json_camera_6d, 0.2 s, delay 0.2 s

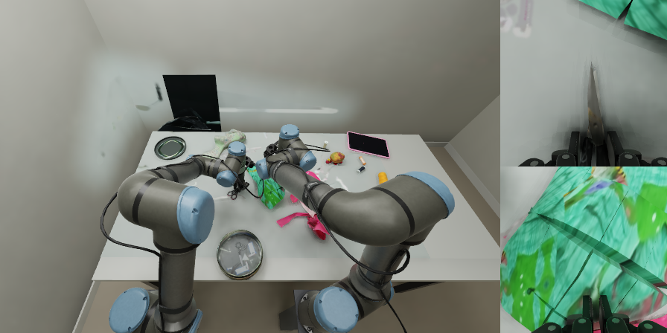R 151 59 1070, -2 62 78, 63 -60 49, 9. L -67 117 1131, -2 62 79, 83 45 -34, 27. Camera 976, 2 -62 -79
{"right": {"position": [0.151, 0.059, 1.070], "rotation": [-0.774, -0.506, 0.380, 0.632, -0.599, 0.491], "gripper": 0.009}, "left": {"position": [-0.067, 0.117, 1.131], "rotation": [0.564, -0.642, 0.519, 0.826, 0.454, -0.335], "gripper": 0.027}}

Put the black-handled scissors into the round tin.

{"right": {"position": [0.151, 0.059, 1.070], "rotation": [-0.775, -0.506, 0.380, 0.632, -0.600, 0.490], "gripper": 0.000}, "left": {"position": [-0.067, 0.112, 1.121], "rotation": [0.564, -0.642, 0.519, 0.826, 0.454, -0.335], "gripper": 0.000}}
